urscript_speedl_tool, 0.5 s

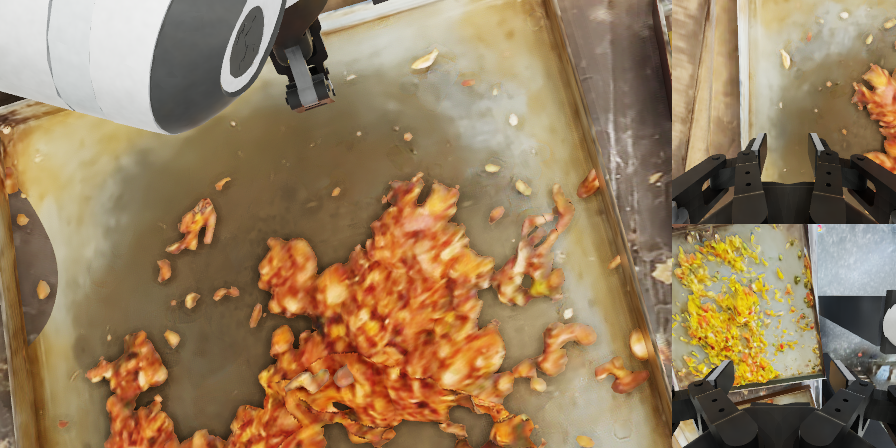R 320 430 36, 0 100 0, -7 0 -100, 85. L -128 666 308, 0 100 3, 27 3 -96, 38. Camera 754, -15 95 27, 99 16 0

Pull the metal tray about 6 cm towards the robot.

speedl(in_tool([0.000, 0.000, 0.000, 0.00, 0.00, 0.00]), a=5) # right
rq_move(0) # right
speedl(in_tool([0.016, -0.052, 0.028, 0.00, 0.00, 0.00]), a=5) # left
rq_move(142) # left
